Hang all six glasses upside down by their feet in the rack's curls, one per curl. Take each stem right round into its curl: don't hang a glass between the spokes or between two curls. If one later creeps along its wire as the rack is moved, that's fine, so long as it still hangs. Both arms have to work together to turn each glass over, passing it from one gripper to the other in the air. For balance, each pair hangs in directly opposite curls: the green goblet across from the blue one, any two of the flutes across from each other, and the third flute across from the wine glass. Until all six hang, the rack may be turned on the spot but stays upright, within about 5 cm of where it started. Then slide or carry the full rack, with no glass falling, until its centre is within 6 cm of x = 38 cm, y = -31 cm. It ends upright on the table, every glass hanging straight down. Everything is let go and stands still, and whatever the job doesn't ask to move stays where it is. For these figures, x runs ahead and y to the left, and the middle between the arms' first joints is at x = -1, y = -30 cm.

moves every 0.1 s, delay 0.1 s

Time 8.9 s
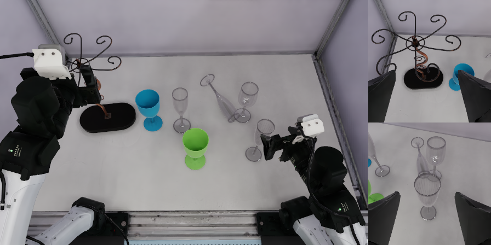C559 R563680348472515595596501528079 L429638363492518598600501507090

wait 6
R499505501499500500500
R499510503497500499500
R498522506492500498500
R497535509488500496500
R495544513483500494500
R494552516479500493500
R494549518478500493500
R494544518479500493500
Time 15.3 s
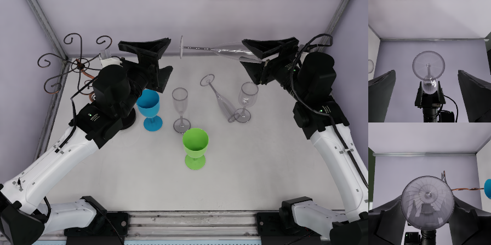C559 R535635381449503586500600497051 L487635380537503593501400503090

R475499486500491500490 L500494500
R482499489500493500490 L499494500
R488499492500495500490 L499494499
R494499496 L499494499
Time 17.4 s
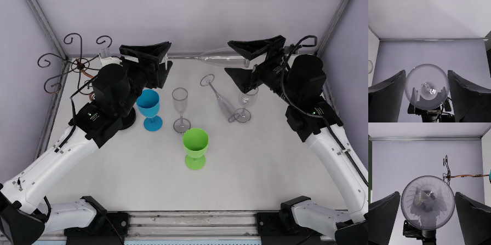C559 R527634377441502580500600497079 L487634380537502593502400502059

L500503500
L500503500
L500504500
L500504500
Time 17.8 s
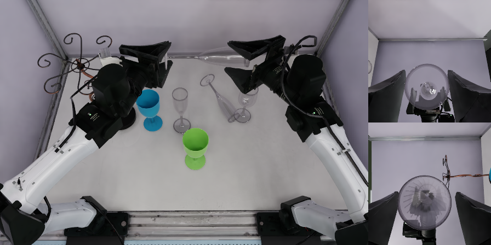C559 R527635377441502580500600497080 L487633380537502593501400501059

L500503500
R504498495
R507498490
R517499477
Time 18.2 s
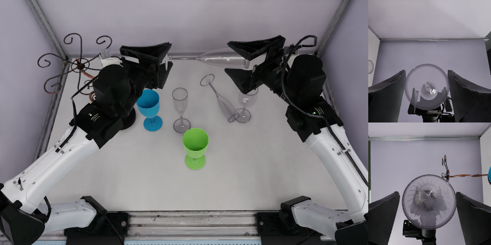C559 R527635376440503580501600497080 L487634380537503593502400502059

R526499466
R528505462500499498500 L498499501500500503490
R524515464498498495500 L496500503500501505490
R509529477495495488500 L492500508500502514490
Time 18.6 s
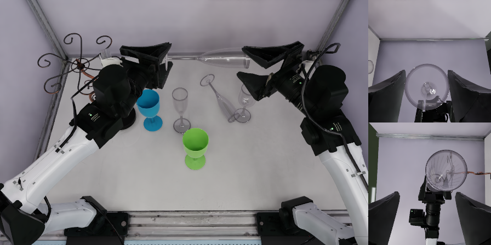C559 R535629366442497581500600503080 L487635380537503593502400502059

R498541489493493483500 L487499514500503522490
R483553503495489473500 L481498522502504534490
R473557513499487465500 L479499526502506543490
R464559518506484457500 L478507529503508551490
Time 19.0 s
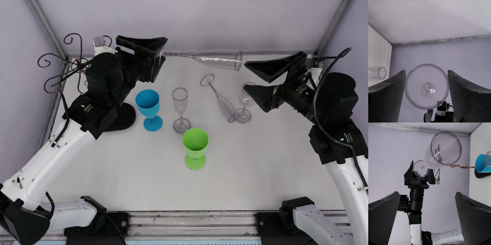C559 R535636361437508577516599503080 L482632385537507593521402499059

R460560519512482452500 L477513529502509556490
R462560520519482450500 L475517528504510559490
R466558521525483450500 L473517527505510560490
R468554524531483452500 L471516526507511559490
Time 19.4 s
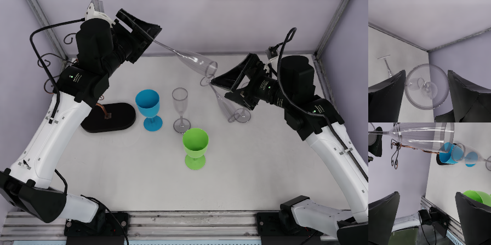C559 R522652366430530565549586514080 L476631394535518592558419493059

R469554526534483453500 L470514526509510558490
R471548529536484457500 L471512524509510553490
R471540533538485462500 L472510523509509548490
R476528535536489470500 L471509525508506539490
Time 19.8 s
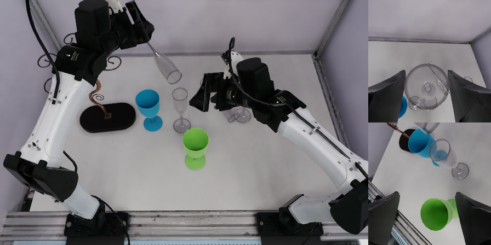C559 R509673370433547557574544550080 L467634404530528591592465480059

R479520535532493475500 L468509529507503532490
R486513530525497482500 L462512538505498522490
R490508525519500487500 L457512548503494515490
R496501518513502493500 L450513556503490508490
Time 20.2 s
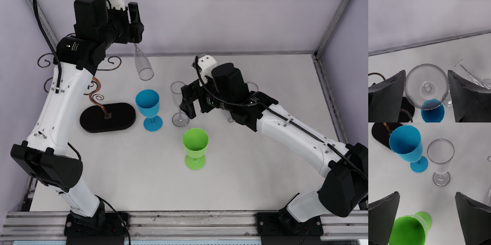C559 R502681378437548561574510567080 L458638413524532592597494477059

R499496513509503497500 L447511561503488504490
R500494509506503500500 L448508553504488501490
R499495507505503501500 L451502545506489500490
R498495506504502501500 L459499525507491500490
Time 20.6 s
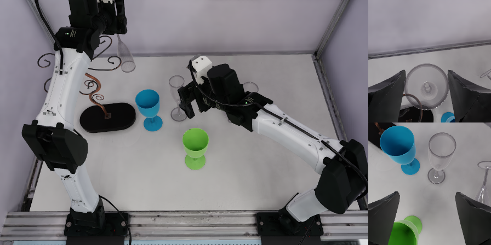C559 R502682380440547565574502567080 L442647430510534593599499490059

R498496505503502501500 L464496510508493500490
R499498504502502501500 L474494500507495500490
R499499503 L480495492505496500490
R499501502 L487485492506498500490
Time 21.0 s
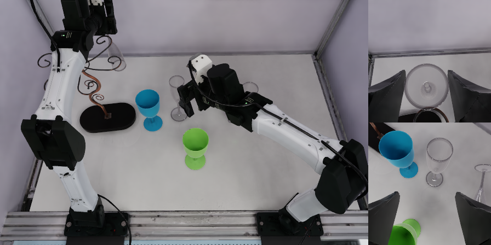C559 R502680381440545567575500566080 L432652435504533594600499497059

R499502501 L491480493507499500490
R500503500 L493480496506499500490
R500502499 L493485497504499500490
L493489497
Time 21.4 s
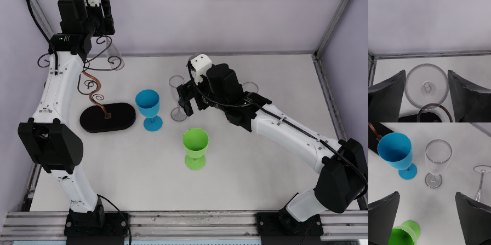C559 R501680382441544567575500566080 L431650433503530595600499497059

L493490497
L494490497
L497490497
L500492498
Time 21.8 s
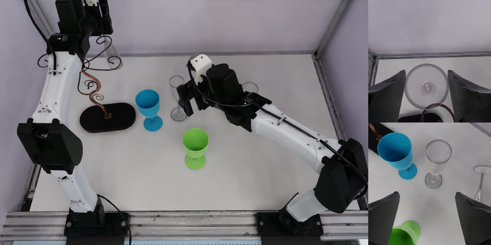C559 R501680382441544567575500566080 L430650433502529596600499498059

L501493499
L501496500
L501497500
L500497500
